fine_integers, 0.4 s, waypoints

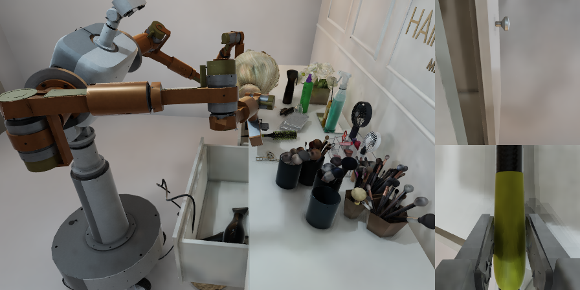R 526 118 30, 18 54 -82, 16 -84 -52, 15. L 427 464 68, -1 1 -100, -100 1 1, 84. Camera 459 -862 643, -8 82 -56, 99 10 0
52638,11770,3008,-25608,-1342,-2965,1488,42667,46447,6825,22069,-22332,-221,8390

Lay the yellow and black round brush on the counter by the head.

52675,11732,2963,-25608,-1355,-2973,5542,42667,46447,6825,22065,-22326,-243,8390
